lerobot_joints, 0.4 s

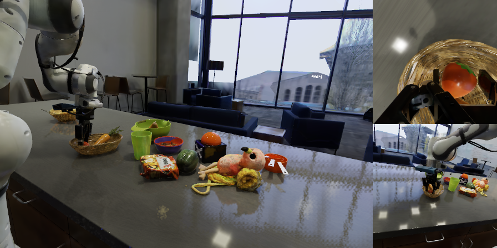R joints 14 26 18 -108 -5 123 93, 492 320 36, -20 -2 -98, 84 51 -18, 56. Camera -123 -466 387, 88 41 -26, 43 -90 4
{"j1.pos": 14.4, "j2.pos": 26.0, "j3.pos": 18.3, "j4.pos": -107.9, "j5.pos": -4.7, "j6.pos": 123.2, "j7.pos": 93.5, "grip.pos": 63}

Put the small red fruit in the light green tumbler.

{"j1.pos": 14.8, "j2.pos": 25.0, "j3.pos": 17.7, "j4.pos": -109.3, "j5.pos": -5.6, "j6.pos": 124.5, "j7.pos": 93.7, "grip.pos": 5}
